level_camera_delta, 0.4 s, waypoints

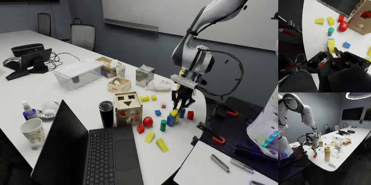R 220 520 652, -31 91 -28, -67 0 74, 28. Camera 609, 1 54 84, 100 -2 0

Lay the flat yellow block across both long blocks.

R497509500499500501472
